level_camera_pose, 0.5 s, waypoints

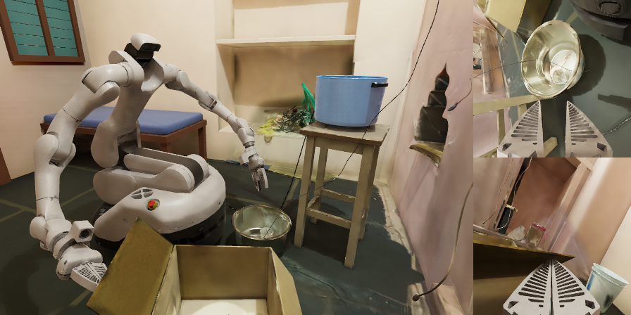R -315 498 456, 77 -1 -64, -58 -41 -70, 0. L 146 641 1273, 28 78 -55, -52 61 60, 50. Camera 899, 0 34 94, 100 0 0
R421624364577499436442459430000 L537660568528578445448561560050

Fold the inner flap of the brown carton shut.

R436619368583495445449458425000 L530662570518583447466556575051
